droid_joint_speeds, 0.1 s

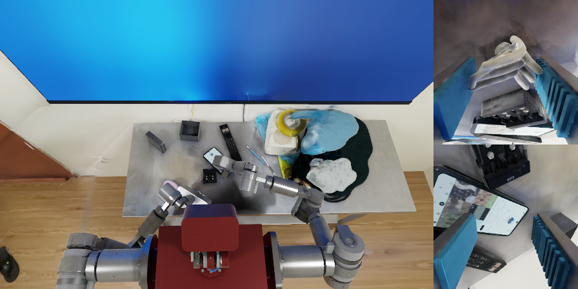R joints 146 -87 14 83 38 -68 93, 444 -45 108, 38 37 -85, 19 86 47, 44. L joints -85 -107 139 -102 -159 -87 -10, 322 49 29, 36 -22 -91, 54 84 1, 44. Camera -36 -6 1311, 44 -2 -90, -2 -100 1

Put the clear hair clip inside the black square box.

[0.00, 0.00, 0.00, 0.00, 0.00, 0.00, 0.00, 0.39, -0.04, -0.04, 0.04, -0.15, 0.02, -0.21, 0.02, 0.43]
